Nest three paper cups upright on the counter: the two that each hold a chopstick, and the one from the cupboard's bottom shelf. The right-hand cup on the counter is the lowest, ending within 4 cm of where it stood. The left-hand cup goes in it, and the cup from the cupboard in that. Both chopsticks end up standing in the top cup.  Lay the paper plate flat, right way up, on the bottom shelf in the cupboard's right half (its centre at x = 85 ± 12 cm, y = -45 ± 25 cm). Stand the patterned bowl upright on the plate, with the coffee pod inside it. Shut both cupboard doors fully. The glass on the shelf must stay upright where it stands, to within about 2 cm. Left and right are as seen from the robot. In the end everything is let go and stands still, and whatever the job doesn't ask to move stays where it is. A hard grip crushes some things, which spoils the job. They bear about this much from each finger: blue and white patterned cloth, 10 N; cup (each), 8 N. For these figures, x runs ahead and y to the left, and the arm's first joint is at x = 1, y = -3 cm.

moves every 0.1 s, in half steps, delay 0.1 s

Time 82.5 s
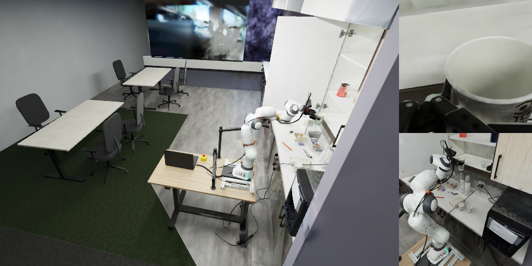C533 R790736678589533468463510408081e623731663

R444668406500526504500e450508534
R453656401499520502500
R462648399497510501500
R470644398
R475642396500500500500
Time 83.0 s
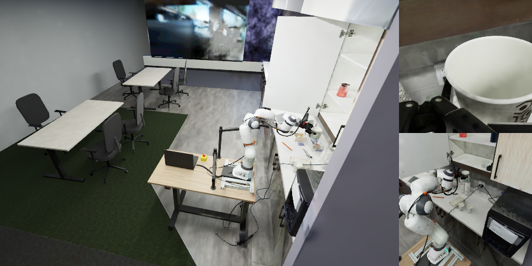C533 R785769662583534457451509413081e620732667

R480640399
R485642404
R491646409
R493650414
R494652417
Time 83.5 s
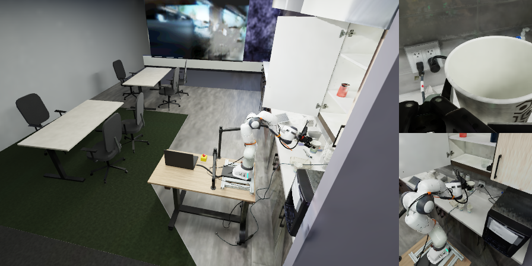C533 R782796643584533457452508413081e625732666

R490652415504504502500
R488648414502508501500
R484650419500512500500
R484650423498512499500
R485652426498512499500
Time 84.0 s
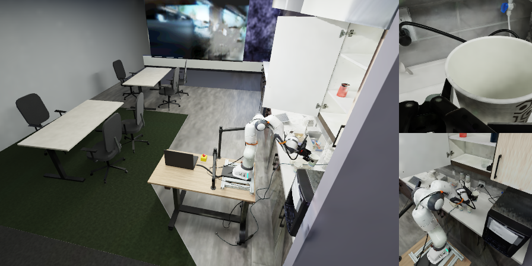C533 R779825627583535456450509414081e639732658

R487654427499514497500
R491658427499514497500
R493660428498516499500
R496664431498516499500
R499664433496516498500
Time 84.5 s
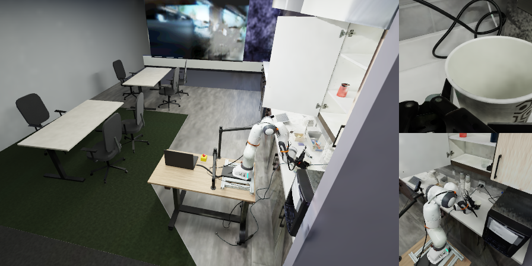C533 R776854614579536450443510418081e657738648

R506654438496514498500
R513646442496512500500
R515628456496510500500e596588440
R516612468496506500500e582584451
R512590479
